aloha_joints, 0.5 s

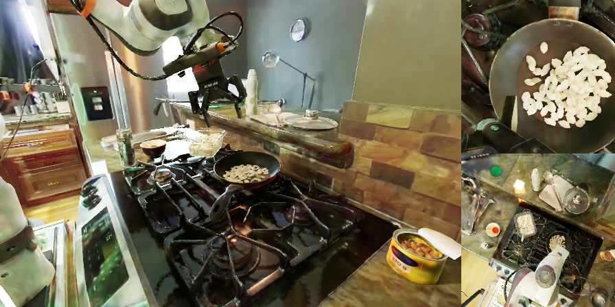R joints -3 -17 4 -137 -17 131 -28, 502 -38 242, 21 -22 -95, -58 75 -31, 88. Camera 197 -540 373, 50 79 -35, 84 -54 -1
[-0.058, -0.299, 0.066, -2.390, -0.290, 2.293, -0.486, 1.00]

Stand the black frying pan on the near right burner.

[-0.032, -0.332, 0.076, -2.393, -0.276, 2.239, -0.533, 1.00]
